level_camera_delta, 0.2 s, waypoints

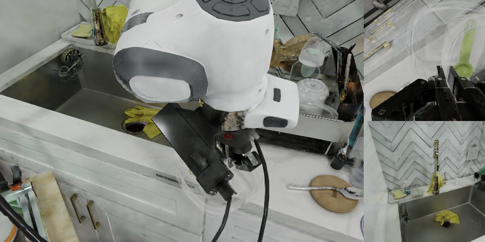R 92 417 386, 13 95 28, -54 -17 83, 11. Camera 562, 0 64 77, 100 0 0

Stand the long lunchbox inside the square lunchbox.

R509497492500497500489
